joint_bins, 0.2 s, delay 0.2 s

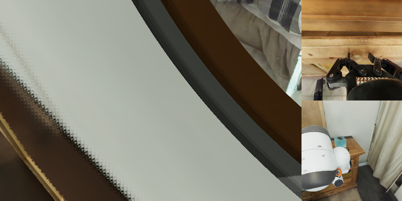R joints -50 57 40 -132 88 152 -2, 451 147 -177, 33 81 -49, 93 -38 1, 72. Camera 92 817 752, 30 -58 -76, -89 -45 0

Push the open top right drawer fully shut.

130 126 127 128 130 128 128 212
